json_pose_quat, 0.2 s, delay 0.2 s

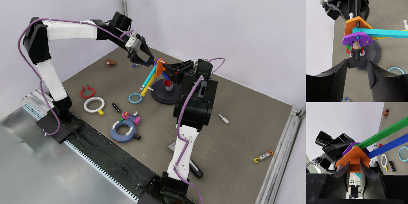R 379 -11 228, 24 97 0, 1 0 -100, 21. L 368 78 237, 25 -87 -42, -87 0 -50, 43. Camera -230 -399 776, 54 42 -73, 60 -80 -1
{"right": {"position": [0.379, -0.011, 0.228], "rotation": [0.701, -0.703, 0.085, -0.090], "gripper": 0.021}, "left": {"position": [0.368, 0.078, 0.237], "rotation": [0.187, 0.499, -0.680, 0.504], "gripper": 0.043}}

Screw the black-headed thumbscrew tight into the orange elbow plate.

{"right": {"position": [0.379, -0.013, 0.229], "rotation": [0.701, -0.702, 0.085, -0.090], "gripper": 0.001}, "left": {"position": [0.369, 0.069, 0.238], "rotation": [0.189, 0.499, -0.679, 0.504], "gripper": 0.000}}
